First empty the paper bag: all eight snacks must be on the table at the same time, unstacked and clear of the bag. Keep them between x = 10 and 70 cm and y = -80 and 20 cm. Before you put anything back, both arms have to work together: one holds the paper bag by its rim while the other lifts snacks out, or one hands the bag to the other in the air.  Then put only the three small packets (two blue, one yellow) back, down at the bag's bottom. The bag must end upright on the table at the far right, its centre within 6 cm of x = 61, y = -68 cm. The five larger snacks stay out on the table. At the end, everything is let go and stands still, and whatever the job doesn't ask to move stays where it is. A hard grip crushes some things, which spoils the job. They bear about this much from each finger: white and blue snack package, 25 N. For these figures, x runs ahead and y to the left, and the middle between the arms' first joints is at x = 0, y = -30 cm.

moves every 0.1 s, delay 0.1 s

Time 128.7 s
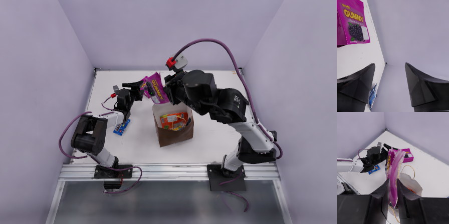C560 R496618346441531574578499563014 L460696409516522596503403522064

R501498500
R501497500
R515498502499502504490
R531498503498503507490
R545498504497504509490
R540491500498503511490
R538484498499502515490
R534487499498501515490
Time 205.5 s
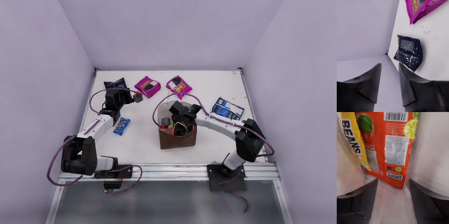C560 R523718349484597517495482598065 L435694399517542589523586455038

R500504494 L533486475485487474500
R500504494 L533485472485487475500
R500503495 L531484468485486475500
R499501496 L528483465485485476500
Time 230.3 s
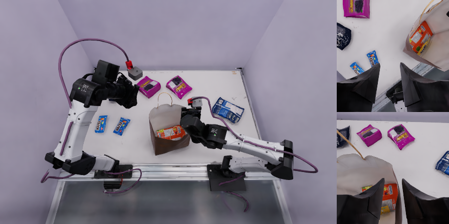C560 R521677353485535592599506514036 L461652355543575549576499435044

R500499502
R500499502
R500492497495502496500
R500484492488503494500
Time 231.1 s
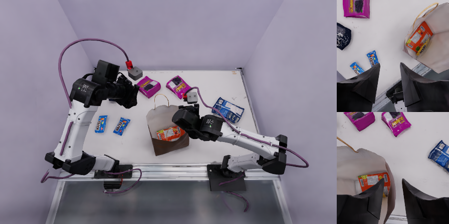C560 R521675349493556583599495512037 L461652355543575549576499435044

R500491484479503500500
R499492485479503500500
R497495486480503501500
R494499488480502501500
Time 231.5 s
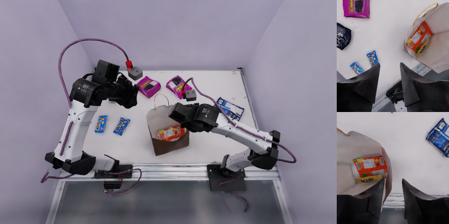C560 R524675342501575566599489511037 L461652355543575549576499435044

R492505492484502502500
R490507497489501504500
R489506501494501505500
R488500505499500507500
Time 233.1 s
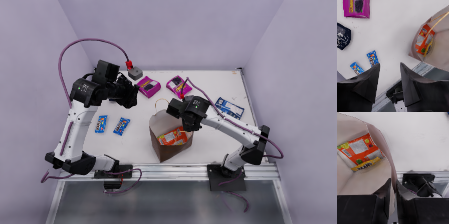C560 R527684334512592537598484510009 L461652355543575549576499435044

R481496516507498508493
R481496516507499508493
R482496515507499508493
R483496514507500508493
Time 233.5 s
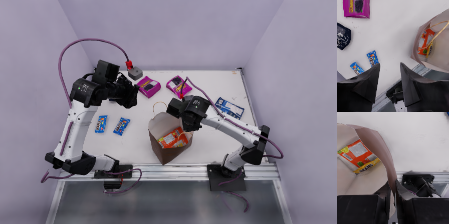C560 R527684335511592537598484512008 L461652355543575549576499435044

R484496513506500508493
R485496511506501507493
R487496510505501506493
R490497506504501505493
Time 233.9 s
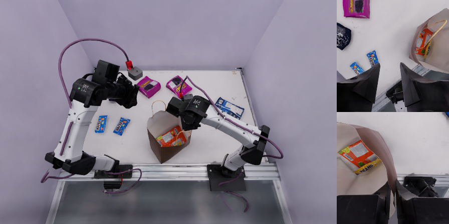C560 R524684337507591540598487512008 L461652355543575549576499435044

R496498502502501502493
R502498498
R507499495
R508500494498501497493
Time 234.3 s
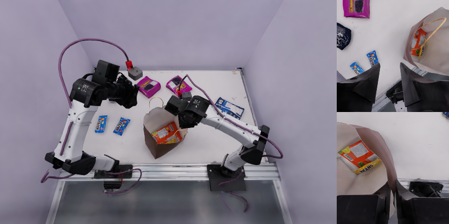C560 R520683339502590544599492511008 L461652355543575549576499435044

R508500494498500497493
R507499495498500497493
R505499497
R503499498
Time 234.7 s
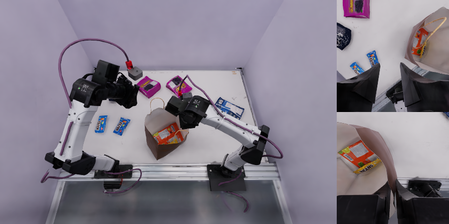C560 R522684338505590542599490510008 L461652355543575549576499435044

hold
hold
R498498501
R498498501
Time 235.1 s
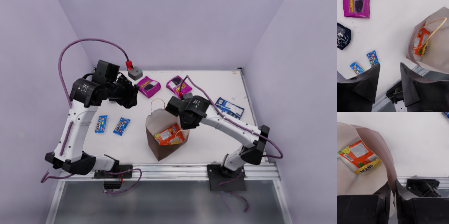C560 R523684338506591542599489510008 L461652355543575549576499435044

R498499501
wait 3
R498495504500498500493 L485496500503500500500
R497489507500497500493 L471492500506499500500
R496483510500496500493 L460488499509500499500
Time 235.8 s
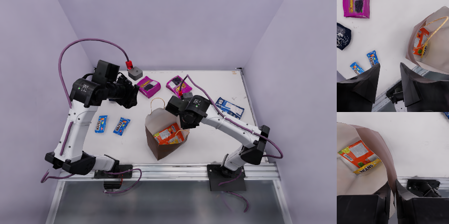C560 R522682338505590542599490510008 L460653355543575550576499435044

R495488517500491500493 L454484496512501499500
R495495522500487499493 L456481492513505499500
R493501524499483498493 L460483492513507500500
R487502527499480499493 L462485493512508500500
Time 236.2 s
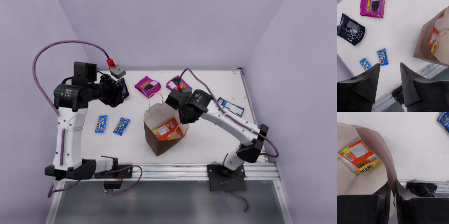C560 R521678344503590544598490515008 L444649356540570560581504441044

R480501530500478501493 L464485494512509500500
R479500531500477502493 L466484494513510500500
R477500536501475503493 L482484493511511500500
R475500540501472503493 L498487495509511500500
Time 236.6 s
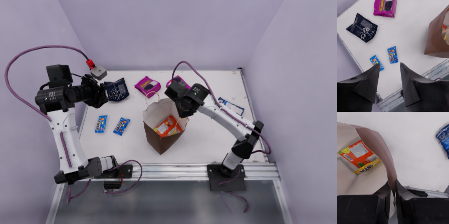C560 R519679352498590543594488530008 L428646356538565566582509444044

R478500531501477503493 L508491496505511499500
R477500532501475503493 L509493496504508499500
R476499534501473503493 L507493496503506499500
R479498527501478504493 L506493497503504499500
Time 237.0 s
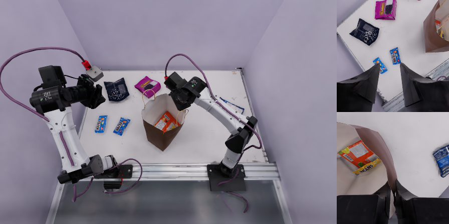C560 R515680363490590542587487548008 L428645355542562566578512439044

R478499533501477504493 L505494497502503499500
R478500534501474504493 L503495498
R479498527501478504493 L501498499
R482501523500480503493
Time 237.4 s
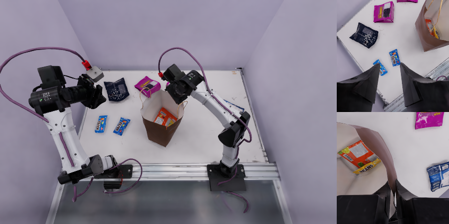C560 R510680373482590541577487562008 L429643355545560566576513436044

R485503516500483503493
R485503514500484503493 L499502501
R485507513499487504493 L499501501
R487511512500490504493
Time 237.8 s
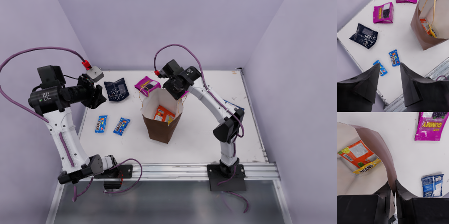C560 R507682379478590538569487571008 L430643354546560566576513436044

R487513512500493504493
R496508507502494509493
R505506502502495513493
R517505497503495518493
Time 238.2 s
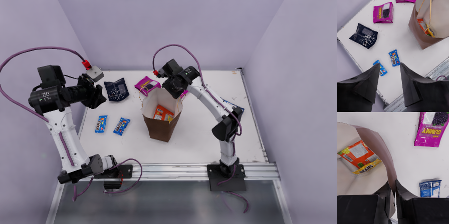C560 R507684382474588539566486574008 L430643355546560565576512436044

R521505496503495521493
R523506495503495522493
R522506495503495521493
R512505497503494516493
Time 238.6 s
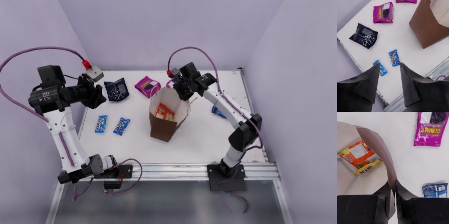C560 R516684380460581542569496573008 L430643355546560565576512436044

R509505497502494514493
R508505496502493513493
R510505495502494513493
R506505494502494511493
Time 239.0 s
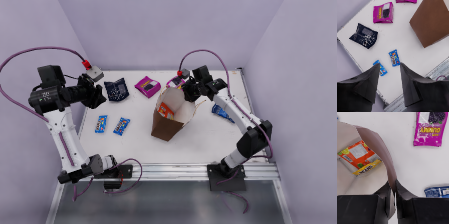C560 R523685380451575544569503572008 L430643355546560565576512436044

R503504494502494509493
R502504494501494508493
R503504494501494508493
R503504494501494508493
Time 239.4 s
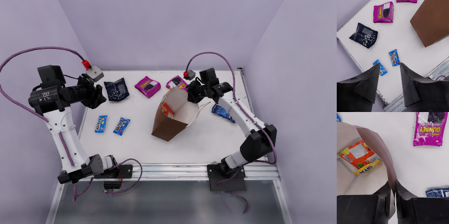C560 R526686380446572544568507573008 L429643355545561566576512436044

R503504493501494508493
R503503492501494508493
R502503492501495507493
R499502493501495506493
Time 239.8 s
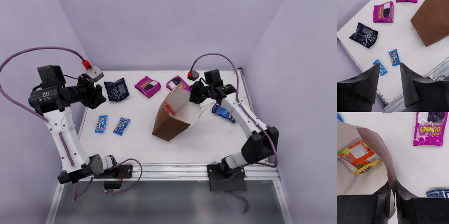C560 R529687380443569544568510573007 L429643355545561566576512436044

R497501493501495504493
R495501493501495504493
R495501493501495504493
R495501493501495504493
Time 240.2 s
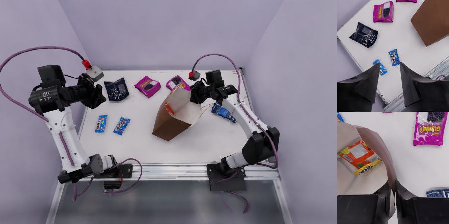C560 R529687379442568544567510573007 L429643355545561566576512436044

R496500494500495503493
R495500495499496503493
R495499496499497502493
R496499497
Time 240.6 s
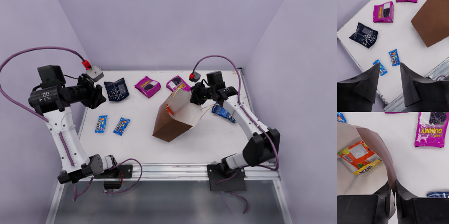C560 R529688378439567543565510575008 L429643355545561566576512436044

R498499498
R499499500
hold
hold
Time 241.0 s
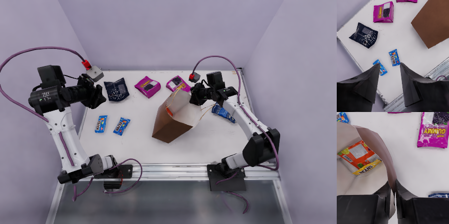C560 R528688378438566542564512576008 L429643355545561566576512436044

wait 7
R511503499501500505493
R522507497501500511493
R531512494502500515493
R534514492503499517493
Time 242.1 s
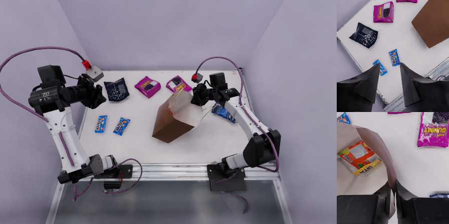C560 R532689378435563542564516575008 L429643355545561566576512436044

R530516492504497517493
R526518493504495518493
R524520493504494517493
R524522492504494517493
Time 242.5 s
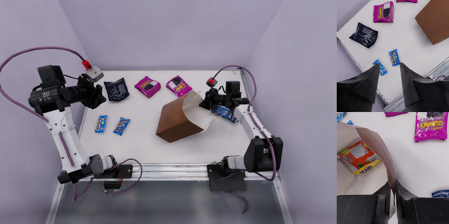C560 R544694376426550545563527573007 L429643355545561566576512436044

R521524491504494517493
R519527491503494517493
R513529492502493517493
R508530493501493516493
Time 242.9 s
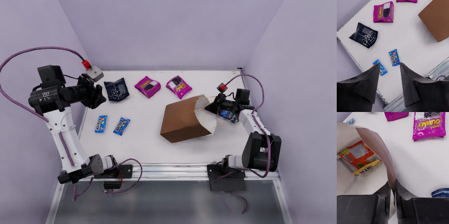C560 R552701375419536546557533575007 L429643355545561566576512436044

R503530493500494515493
R500531492500494513493
R498531492499495512493
R497531493497496511493
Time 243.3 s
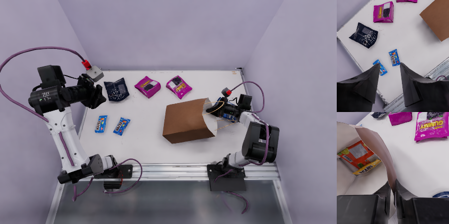C560 R555707375413523543549537579007 L429643355545561566576512436044

R497525493496498509493
R498522494495499507493
R499520494495499506493
R499520495495499506493
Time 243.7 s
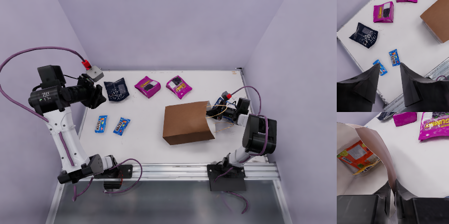C560 R554712374410515540543540581007 L429643355545561566576512436044

R499519494494499505493
R499519493494500505493
R498519493494500505493
R498521493494500505493
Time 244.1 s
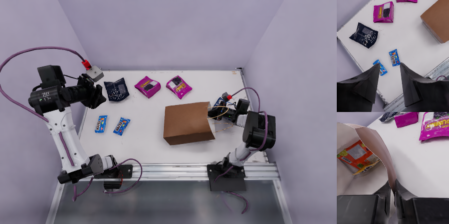C560 R555715375409511539540540582007 L429643355545561566576512436044

R498520493493500505493
R498516494493501504493
R499513494494501503493
R499511494494501502493
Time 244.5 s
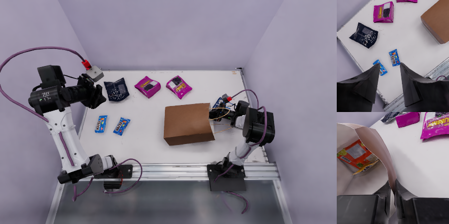C560 R554717374408508538538542583007 L429643355545561566576512436044

R499511494493501502493
R499511494493501502494
R499511494493501502494
R499510494493501501493
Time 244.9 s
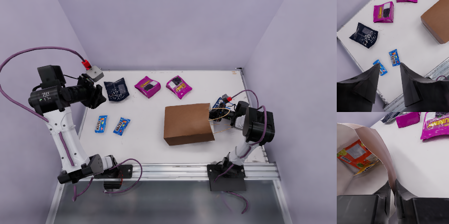C560 R554718374408508538538542583007 L429643355545561566576512436044

R499509494494501501493
R499506496495501501493
R499504498
R500503499
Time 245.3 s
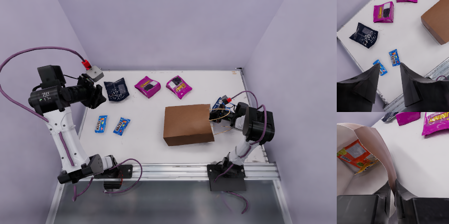C560 R554719373408508538537546580007 L429643355545561566576512436044

hold
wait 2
R500505501500501501494
R500509501
R500511501501500502494
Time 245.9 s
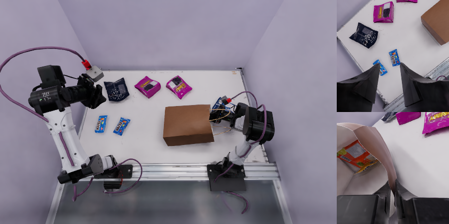C560 R554721372408508538537548579007 L429643355545561566576512436044

R501506503
R502503504505500501493
R502501504506500500493
R502503504506500501493
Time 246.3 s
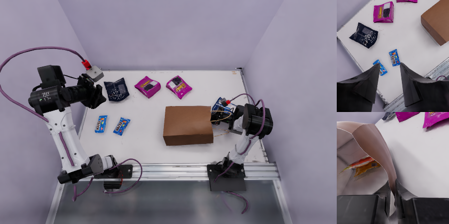C560 R554725372408507538536552578007 L429643355545561566576512436044

R502503504506501501493
R502501504506501500493
R502497505506501499493
R502492506507501498493
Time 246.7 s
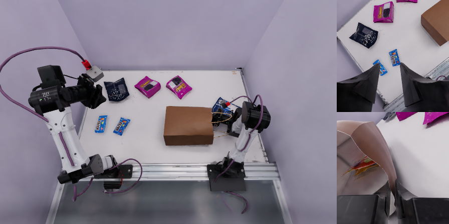C560 R554728371408504538534554577007 L429643355545561566576512436044

R502492506507501498493
R502493506506501498494
R501493505505500498494
R501495504504500499494
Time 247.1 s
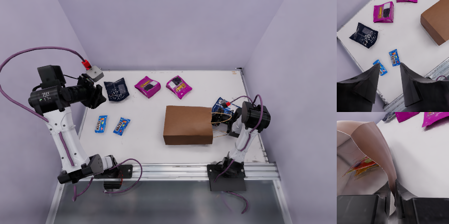C560 R554727372408504539535551578007 L429643355545561566576512436044

R501495504504500499494
R501495504504500499494
R501496503
R501498502
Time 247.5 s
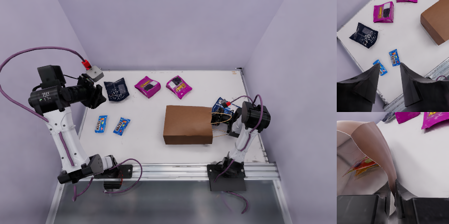C560 R554726372408504539535549580007 L429643355545561566576512436044

R501498502
R501498502
R500498501
R500499501
hold
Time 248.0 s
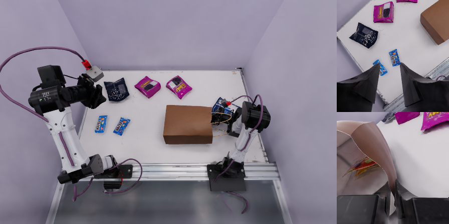C560 R554726373408504539536548580007 L429643355545561566576512436044

hold
R498490500499500496494
R495481500499499493494
R492471501499498489494
R488471500497497486494
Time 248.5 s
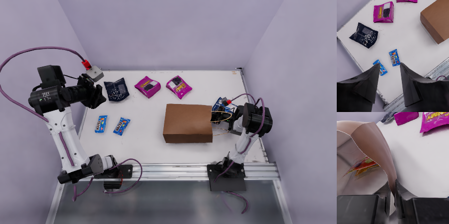C560 R555721375408506540538545581007 L429643355545561566576512436044

R480480498491494485494
R475482497487492484494
R471476498489489481494
R468471498491487480494
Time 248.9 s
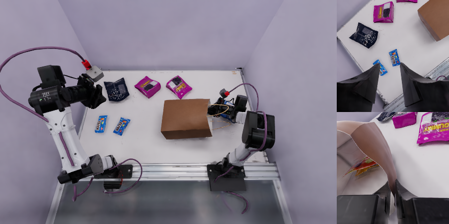C560 R552711379409517538542538582007 L429643355545561566576512436044

R466471495493486480494
R466477490493486481494
R471487487493488483494 L515501496501503498494
R475491487494490485494 L529502493501507497494
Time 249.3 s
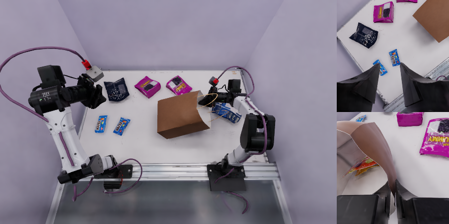C560 R542699384411536528539530587007 L429643355545560566576512436043

R477493490495491487494 L542504489501509495495
R483499491495493491494 L534505491500507496500
R482499493496493492494 L532507494499505495500
R480499495497493491494 L532508497498504495500
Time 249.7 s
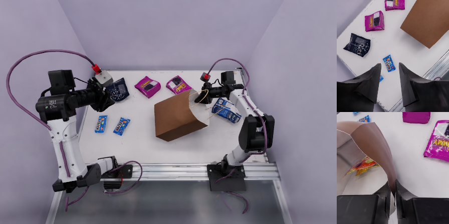C560 R536694383415547522537526589007 L441642350554556562569513428039

R476496497498492490494 L540511497497506495500
R478496497499493492494 L530508499498503496500
R479498496500493493494 L529506500499502496500
R480500495499494492494 L530506500500502496500
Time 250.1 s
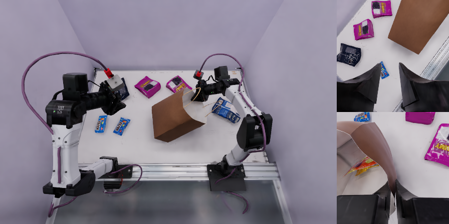C560 R530690383418555519536522591007 L453644347563554556561510421039

R477498497500493491494 L539508498499504495500
R479498497500494493494 L531507500499503496500
R480500497500494493494 L530505502500501496500
R482502496499495493494 L532505503501501496500
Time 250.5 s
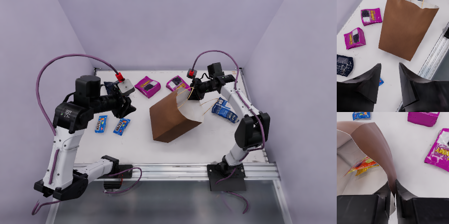C560 R525688383422560517534517593007 L464645344570551550554508416039

R480501497499494492494 L539507500500504496500
R481501497500494494494 L533506501500503496500
R484503496499495495494 L527504504501500496500
R488505496499496495494 L524505506501499497500
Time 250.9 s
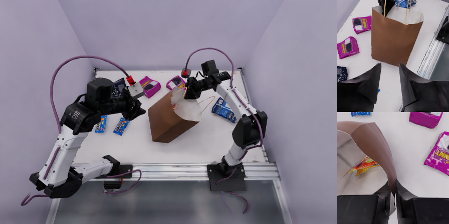C560 R520686382426565516532513594007 L475645341576548544547507412039

R488504497499496496494 L524506504500500497500
R487504497499496497494 L521505505500500498500
R488504497499496498494 L517506506500499498500
R489504497499496498494 L515508506500499499500
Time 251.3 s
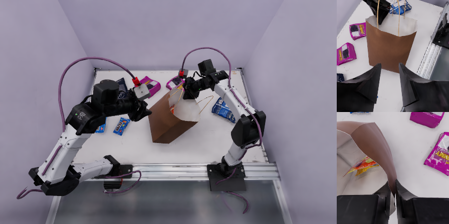C560 R519686382429568516531511594007 L481645340579545542544507410039

R490504498499496498494 L514509506499499500500
R490503499499496499494 L513508505499499500500
R489504498499496499494 L513508505499500500500
R489504498499496499494 L513508505
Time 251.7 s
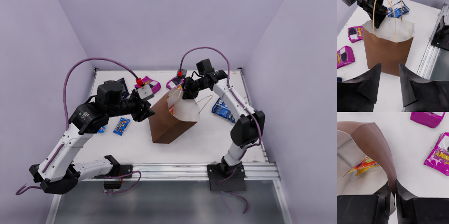C560 R518686382430569516531510595007 L484645340580544541542507410039

R490504498499496499494 L511509506
R491504498499496500494 L509509506
R492504499499497500494 L506509507
R492505499499497500494 L504509506
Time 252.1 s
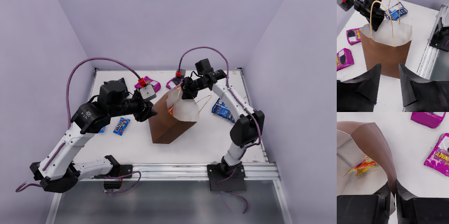C560 R517685381430570515530509595007 L487645339581543540541507409039

R492505499499497500494 L504509506
R493504498499497500494 L504509506
R495502499 L504508505
R498499499 L502506504
